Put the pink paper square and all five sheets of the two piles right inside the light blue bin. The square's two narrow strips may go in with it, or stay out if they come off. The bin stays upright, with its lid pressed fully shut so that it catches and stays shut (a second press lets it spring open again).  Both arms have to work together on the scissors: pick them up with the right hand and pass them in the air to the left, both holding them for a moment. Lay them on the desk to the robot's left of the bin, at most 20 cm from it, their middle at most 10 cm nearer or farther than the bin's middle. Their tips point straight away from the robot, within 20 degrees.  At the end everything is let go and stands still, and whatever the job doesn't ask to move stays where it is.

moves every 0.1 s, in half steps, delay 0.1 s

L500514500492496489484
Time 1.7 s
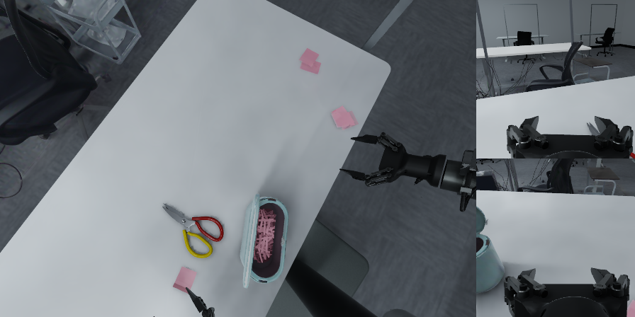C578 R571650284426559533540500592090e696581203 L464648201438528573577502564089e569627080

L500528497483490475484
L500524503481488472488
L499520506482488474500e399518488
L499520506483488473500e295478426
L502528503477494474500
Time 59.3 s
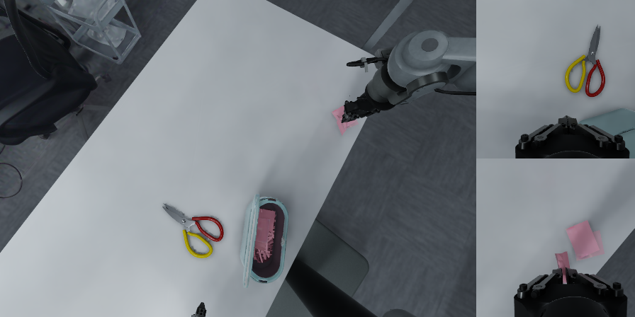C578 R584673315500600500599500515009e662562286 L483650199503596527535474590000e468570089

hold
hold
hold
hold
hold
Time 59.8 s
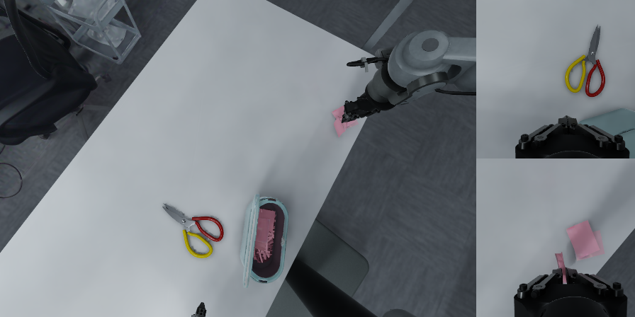C578 R584673314500600500599500515009e662562285 L483650199503596527535474590000e468570089

hold
hold
hold
hold
hold
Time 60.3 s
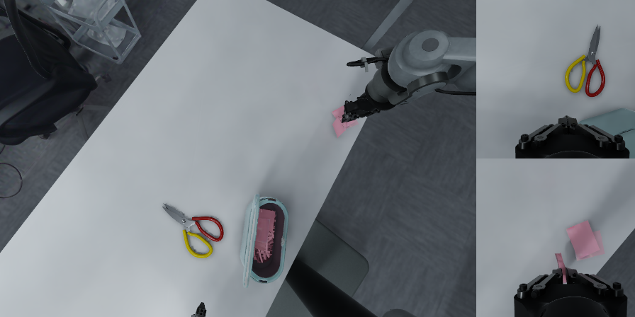C578 R584673315500600500599500515009e662562285 L483650199503596527535474590000e468570089

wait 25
R483488480501488502492
R467476460505476504492
R458470447507468507492
R459470445506468508492
R461470447506468508492
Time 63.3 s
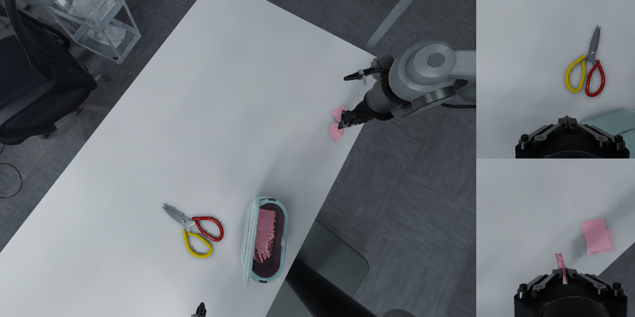C578 R578668307496600503595502531009e663562285 L483650199503596527535474590000e468570089

R459470448507468507492
R459470445507468507492
R459470445505468507492
R458470447505468507492
R457470449507468507492
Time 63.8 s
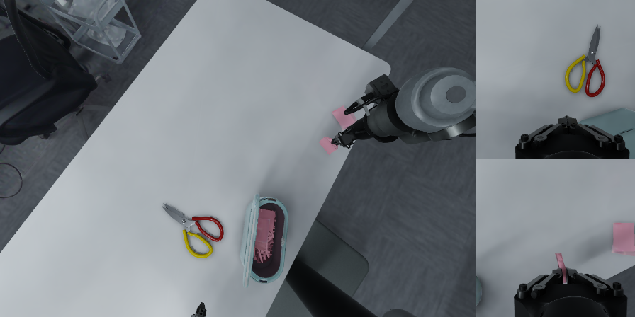C578 R569662295490599506585505553009e663562284 L483650199503596527535474590000e468570089

R458470447507468507492
R459470445507468507492
R458470447507468507492
R457470445506468505492
R458470447506466505492
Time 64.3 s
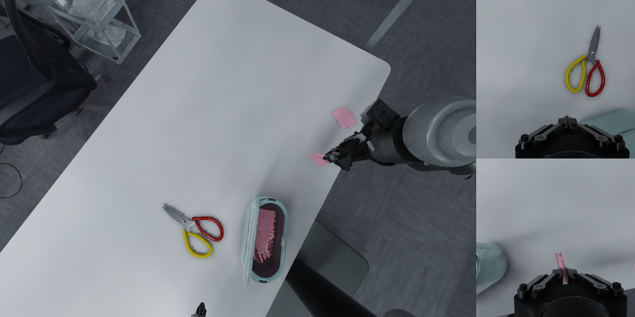C578 R559654281481598509565506576009e660561287 L483650199503596527535474590000e468570089

R458468447507466507492
R459470445506468508492
R458470444506468508492
R459474445507468507492
R458478444507466507492
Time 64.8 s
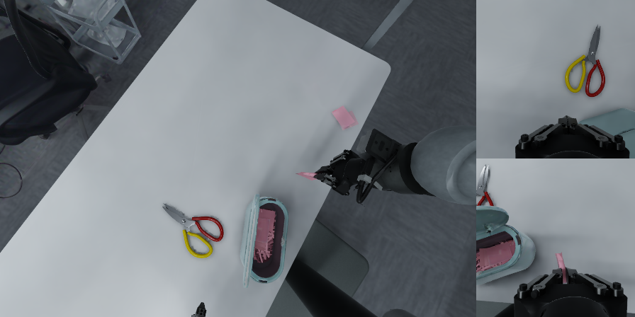C578 R550647269474596508544505590009e654559290 L483650199503596527535474590000e468570089

R458484439505474504492e435464529
R459490438504484502492e417456531
R462494439506486501492
R464498438503486500492
R464502435503486500492
